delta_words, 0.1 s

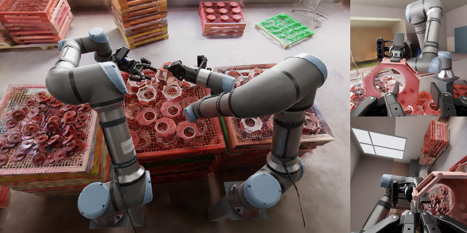R -39 646 681, -89 9 44, 16 98 12, 5. L -109 683 674, 91 -1 -42, -42 12 -90, 55. Camera 954, 0 85 53, 100 0 0

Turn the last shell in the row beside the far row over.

R right 17 down 19 away 7 tipaway 2 ccw 2 tipright 21 close 5 L left 20 down 2 away 7 ccw 1
